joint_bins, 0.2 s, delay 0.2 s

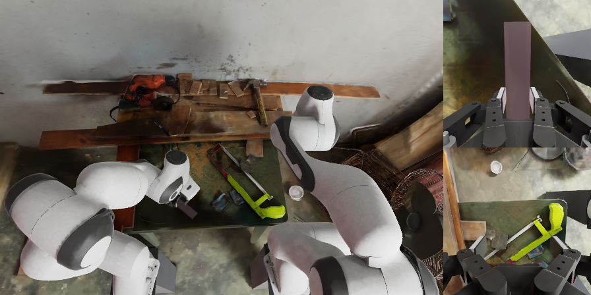R joints -1 -41 0 -153 1 114 46, 338 -309 311, 2 1 -100, -100 4 -2, 85. L joints -23 -14 -15 -170 -4 148 51, 236 138 83, -10 10 -99, -76 63 14, 32. Camera -168 -15 1196, 51 -3 -86, -4 -100 2

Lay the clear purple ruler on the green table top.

128 128 128 128 128 128 128 255 130 137 127 129 132 135 123 0
